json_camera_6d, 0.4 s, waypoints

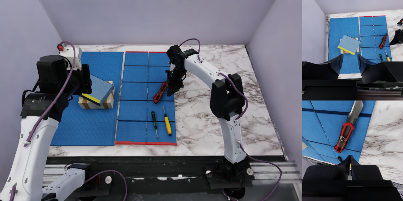R 93 -40 932, -26 45 85, 97 11 23, 0. L -258 -72 677, 3 -47 88, 100 4 -1, 48. Camera 851, 0 -49 -87
{"right": {"position": [0.093, -0.040, 0.932], "rotation": [-0.012, -0.886, 0.464, 0.966, 0.110, 0.233], "gripper": 0.000}, "left": {"position": [-0.258, -0.072, 0.677], "rotation": [0.034, -0.883, -0.468, 0.999, 0.042, -0.007], "gripper": 0.048}}

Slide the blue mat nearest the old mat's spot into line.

{"right": {"position": [0.099, -0.029, 0.938], "rotation": [0.003, -0.867, 0.499, 0.969, 0.125, 0.211], "gripper": 0.000}, "left": {"position": [-0.258, -0.072, 0.677], "rotation": [0.033, -0.887, -0.461, 0.999, 0.043, -0.012], "gripper": 0.048}}
